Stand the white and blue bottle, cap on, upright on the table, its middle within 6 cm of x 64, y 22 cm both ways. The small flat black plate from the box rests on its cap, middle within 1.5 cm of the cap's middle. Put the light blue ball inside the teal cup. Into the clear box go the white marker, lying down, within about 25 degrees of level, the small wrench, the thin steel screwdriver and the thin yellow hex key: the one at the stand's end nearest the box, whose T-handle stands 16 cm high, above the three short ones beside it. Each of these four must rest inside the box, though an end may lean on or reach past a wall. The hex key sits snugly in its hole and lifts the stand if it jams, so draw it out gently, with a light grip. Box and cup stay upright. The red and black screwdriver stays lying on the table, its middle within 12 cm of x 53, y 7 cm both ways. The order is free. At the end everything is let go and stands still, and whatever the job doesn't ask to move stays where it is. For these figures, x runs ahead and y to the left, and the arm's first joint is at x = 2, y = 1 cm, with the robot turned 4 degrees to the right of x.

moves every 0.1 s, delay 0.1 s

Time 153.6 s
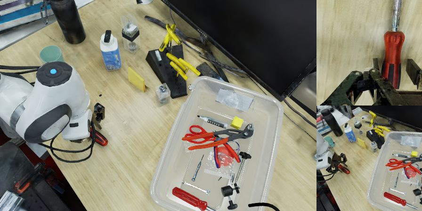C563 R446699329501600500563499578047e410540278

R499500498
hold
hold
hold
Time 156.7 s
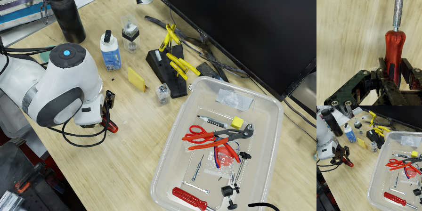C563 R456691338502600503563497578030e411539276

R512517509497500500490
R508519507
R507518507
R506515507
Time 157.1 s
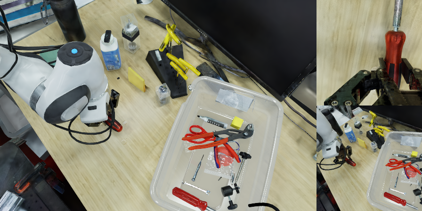C563 R458694339502600501563498578030e412541280

R506515508
R505515508
R505515508
R505513507
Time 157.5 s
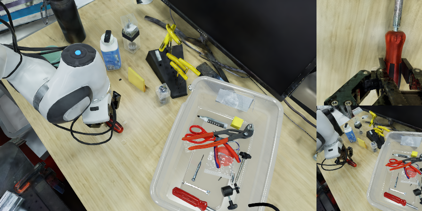C563 R458696339501600500563499578030e413542282

R505511507
R505509508
R504508508
R504507508
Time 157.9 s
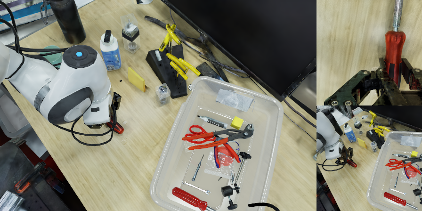C563 R458697339501600500563499578030e413543283

R504507506
R503506504
R502504502
hold
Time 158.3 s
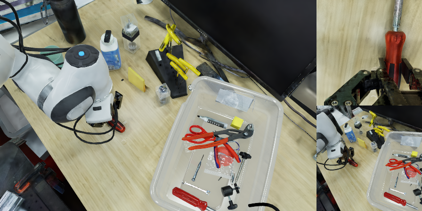C563 R459699341502600500563499578030e414544285

hold
hold
hold
R499500499500500500514
R499500499500500500512
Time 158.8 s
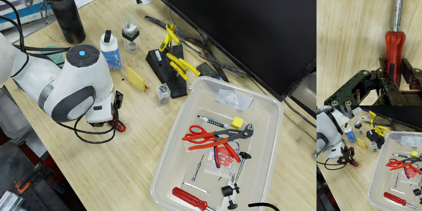C563 R459699341502600500563499578030e414544285

R499500499500500500512
R499500499500500500505
hold
hold
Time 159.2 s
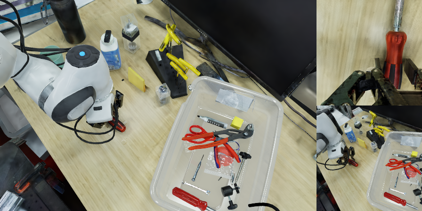C563 R459699341502600500563499578042e414544285

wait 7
R500488500
R500478500
R502464501503500498500
R504454500506499496500
R515444503509499493500
R524439507512500491500
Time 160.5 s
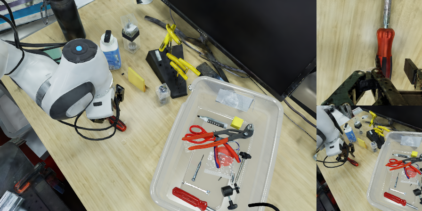C563 R462691343505600505562493578041e413541280

R536441513516500488500
R543447517518500487500
R542459516516499488500
R540469514513499490500
